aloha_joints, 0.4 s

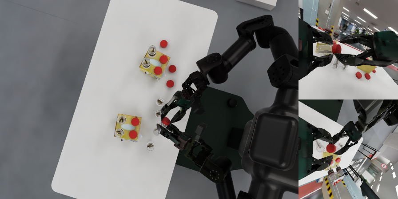R joints -20 -52 51 -130 3 20 31, 356 32 159, 28 80 -53, 85 4 52, 55. L joints 13 35 -50 -136 -48 50 -1, 377 59 125, 88 -28 -38, -46 -39 -80, 39. Camera 441 39 1372, 2 -6 -100, -95 -31 0
[0.227, 0.613, -0.878, -2.368, -0.836, 0.868, -0.009, 0.41, -0.345, -0.901, 0.887, -2.269, 0.060, 0.353, 0.533, 0.57]

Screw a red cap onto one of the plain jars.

[0.227, 0.613, -0.878, -2.368, -0.836, 0.869, -0.009, 0.25, -0.415, -0.932, 0.976, -2.214, 0.250, 0.179, 0.544, 0.39]
